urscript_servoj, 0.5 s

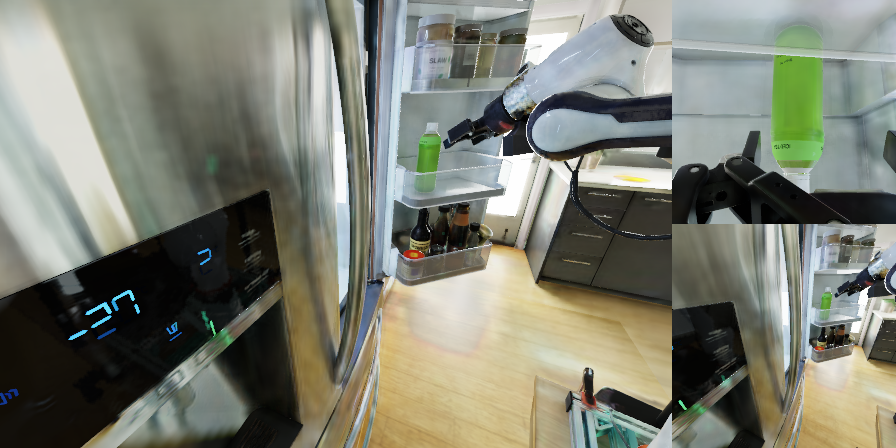R joints -21 -33 -12 -130 -13 153 8, 468 -317 484, 68 -46 -57, 56 83 0, 88. Camera 322 455 607, 52 -74 -43, -82 -57 -3
servoj([-0.3647, -0.5776, -0.2019, -2.2667, -0.2266, 2.6706, 0.1412])
rq_move(0)

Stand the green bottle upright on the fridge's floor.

servoj([-0.3455, -0.4264, -0.2390, -2.1688, -0.2075, 2.7314, 0.1244])
